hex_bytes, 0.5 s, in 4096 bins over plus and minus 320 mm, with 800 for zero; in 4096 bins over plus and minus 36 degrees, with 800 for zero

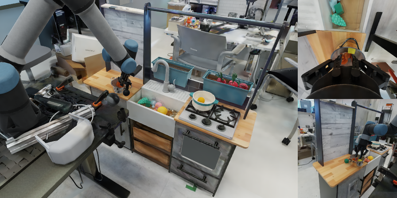R -160 691 1061, -24 95 18, -47 5 -88, 32. Camera 758, 0 62 79, 100 0 0

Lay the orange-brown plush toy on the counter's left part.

80180084E800800800A8B
